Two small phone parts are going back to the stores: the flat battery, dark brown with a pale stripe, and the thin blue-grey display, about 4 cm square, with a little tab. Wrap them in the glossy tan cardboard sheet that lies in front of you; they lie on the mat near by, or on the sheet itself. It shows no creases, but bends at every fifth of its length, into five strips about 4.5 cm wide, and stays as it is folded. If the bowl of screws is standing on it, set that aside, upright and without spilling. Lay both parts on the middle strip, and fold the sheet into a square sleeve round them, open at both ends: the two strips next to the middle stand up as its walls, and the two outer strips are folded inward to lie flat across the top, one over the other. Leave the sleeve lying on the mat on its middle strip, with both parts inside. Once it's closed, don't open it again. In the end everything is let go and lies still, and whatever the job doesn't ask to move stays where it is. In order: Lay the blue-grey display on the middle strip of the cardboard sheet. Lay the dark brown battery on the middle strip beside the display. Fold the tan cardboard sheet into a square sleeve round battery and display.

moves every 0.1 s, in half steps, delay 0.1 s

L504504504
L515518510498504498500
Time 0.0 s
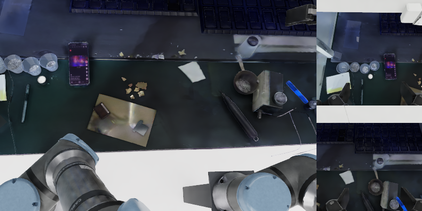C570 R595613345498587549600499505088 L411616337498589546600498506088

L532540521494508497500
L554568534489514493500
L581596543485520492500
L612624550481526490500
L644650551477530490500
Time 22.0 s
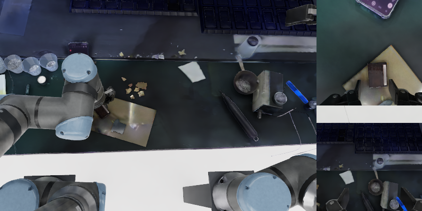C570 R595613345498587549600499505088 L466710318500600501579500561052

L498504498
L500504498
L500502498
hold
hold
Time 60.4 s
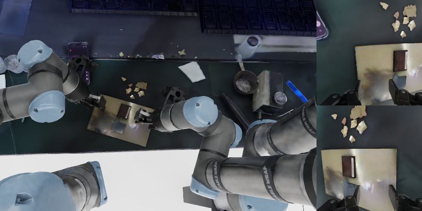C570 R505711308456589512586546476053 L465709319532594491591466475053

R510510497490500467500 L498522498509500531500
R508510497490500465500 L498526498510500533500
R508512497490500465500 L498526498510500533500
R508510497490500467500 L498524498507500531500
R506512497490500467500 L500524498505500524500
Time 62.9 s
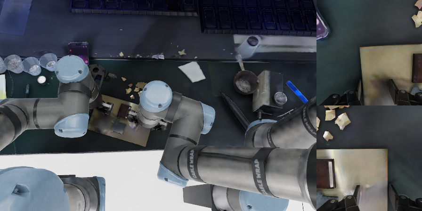C570 R507718307494600502596507474053 L465719319506600498596493473053

R494502501 L506500497
R494500501 L506500499
R492500501 L506500499
R494498501
R496498500
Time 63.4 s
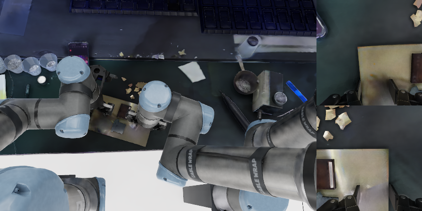C570 R507719307494600502596507474053 L466719319506600498596493473053

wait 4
R500500500
R502500500
R504500500
R506500499
R506502499
R506504499
R506504499
R504506500
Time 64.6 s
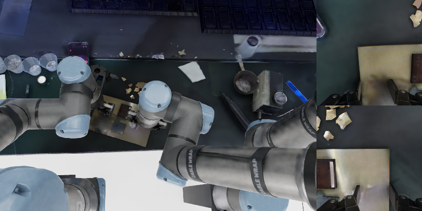C570 R507719307493600502596507474053 L466719319506600498596493473053

R504506500
R502506500
R500506500
R500506500
R500500500
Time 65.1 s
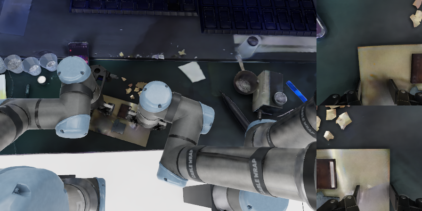C570 R507719307493600502596507474053 L466719319506600498596493473053

hold
hold
hold
hold
hold
R500500500
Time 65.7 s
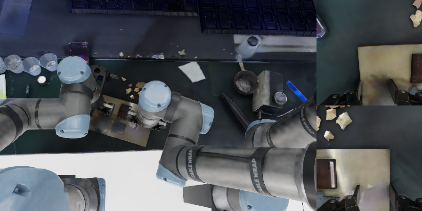C570 R507719307493600502596507474053 L466719319506600498596493473053

R498500500500500502500 L500498498
hold
R496500500 L502498498
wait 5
R498498500 L502496500502500502500
L502494500503500508500
L502494500505500513500
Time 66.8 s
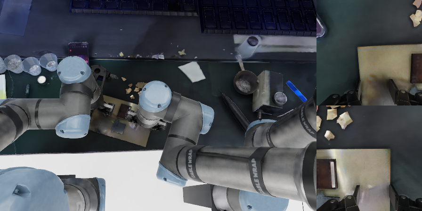C570 R506719307493600502596507474053 L466719319506600498596494474053

L502492500506500519500
L502492502507500523500
L502492502506500521500
L504492502506500521500
L504492502507500523500
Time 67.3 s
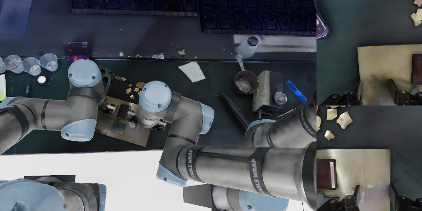C570 R507719307493600502596507474053 L466718318496600501596504474053

R498496500 L504492500507500523500
R498496500 L504492500506500521500
R498496500 L504494500506500515500
R498496502 L502496502503500510500
R498496502 L502496502
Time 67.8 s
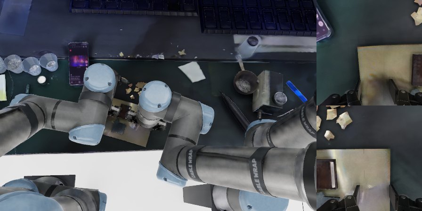C570 R507719307493600502596507474053 L466717318485599504595516474053

R498498502
R498498500
R498498500
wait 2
R498496500499500492500 L502494502496500484500
R498496500496500484500 L504490500493500469500
R496494502495500476500 L504486500489500455500
